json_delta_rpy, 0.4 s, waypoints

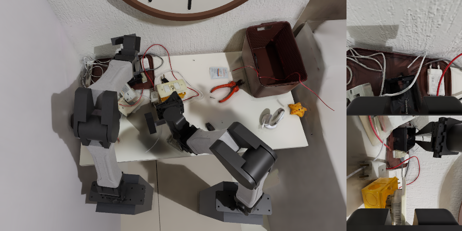R 382 44 83, 88 36 -32, 30 12 95, 5. L 488 240 59, 60 27 -76, 36 -93 -4, 11. Camera -25 31 855, 38 2 -93, 7 -100 1

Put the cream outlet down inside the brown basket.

{"right": {"position": {"x": 3.2, "y": 3.6, "z": 45.8}, "rotation": {"roll": 2.2, "pitch": -1.5, "yaw": 0.5}, "grip": 0.00}, "left": {"position": {"x": 3.5, "y": -0.8, "z": 43.5}, "rotation": {"roll": -0.7, "pitch": -3.1, "yaw": -0.1}}}
